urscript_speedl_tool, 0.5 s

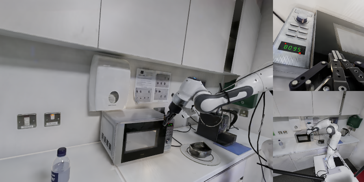R 213 284 831, -31 90 30, -67 2 -74, 0. Camera 520, 1 11 99, 99 -10 0

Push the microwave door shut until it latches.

speedl(in_tool([-0.019, -0.009, 0.008, 0.02, 0.00, 0.02]), a=5)
rq_move(255)
